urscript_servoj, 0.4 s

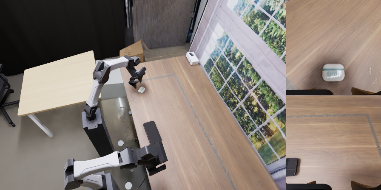R joints -1 73 72 -43 1 1, 336 -259 217, 72 -3 -69, -4 -100 1, 73. L joints 32 124 103 -61 37 75, 409 425 59, 41 -45 -79, -73 -69 2, 74. Camera 191 -502 1197, 16 57 -80, 96 -27 0
servoj([-0.0189, 1.2793, 1.2633, -0.7479, 0.0176, 0.0103]) # right
rq_move(2) # right
servoj([0.5595, 2.1712, 1.7943, -1.0624, 0.6432, 1.3171]) # left
rq_move(0) # left

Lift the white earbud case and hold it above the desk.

servoj([0.5297, 2.1934, 1.7091, -0.9276, 0.6379, 1.2759]) # left
